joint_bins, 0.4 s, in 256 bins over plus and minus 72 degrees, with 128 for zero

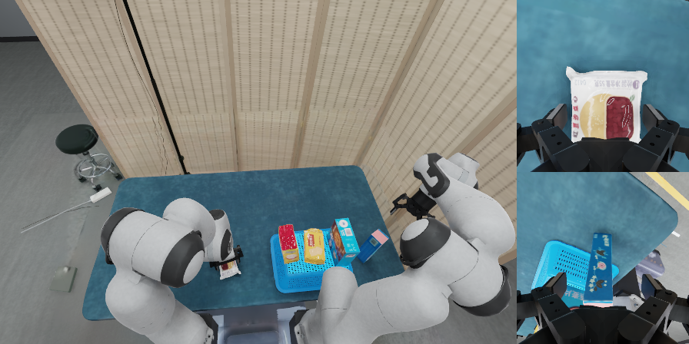R joints 81 -23 -123 -107 -11 92 -26, 335 -607 237, -25 39 -88, -83 -55 -1, 85. L joints -33 3 6 -166 -26 156 115, 251 110 25, -24 -7 -97, -31 95 0, 85. Camera -127 -1 1154, 62 -3 -78, -3 -100 1

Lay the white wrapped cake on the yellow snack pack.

128 128 128 128 128 128 128 255 128 127 128 128 127 127 129 197
